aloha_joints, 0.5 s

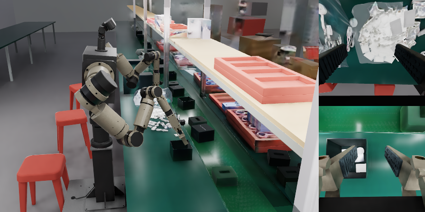R joints 136 -98 56 106 1 -121 -145, 429 -339 131, 47 0 -88, 0 -100 0, 48. L joints -128 -72 120 -116 -42 133 -49, 378 453 130, -3 2 -100, 1 -100 -2, 76. Camera 93 -1769 858, 13 93 -34, 99 -14 0
[-2.236, -1.249, 2.089, -2.031, -0.730, 2.315, -0.858, 1.00, 2.379, -1.702, 0.980, 1.858, 0.016, -2.115, -2.529, 0.64]

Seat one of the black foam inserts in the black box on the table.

[-2.236, -1.249, 2.089, -2.031, -0.730, 2.315, -0.858, 1.00, 2.412, -1.668, 0.985, 1.799, 0.065, -2.065, -2.549, 0.69]
